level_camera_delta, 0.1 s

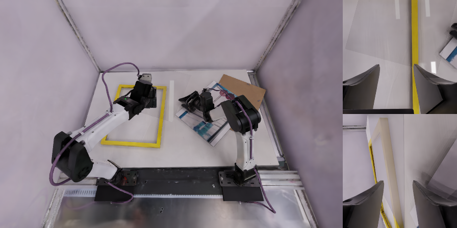R 50 815 569, -60 38 70, 38 91 -16, 47. L -138 669 480, 5 64 77, 100 0 -7, 56. Camera 856, -2 86 51, 100 3 0

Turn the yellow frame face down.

R496511512500497500499 L500500500
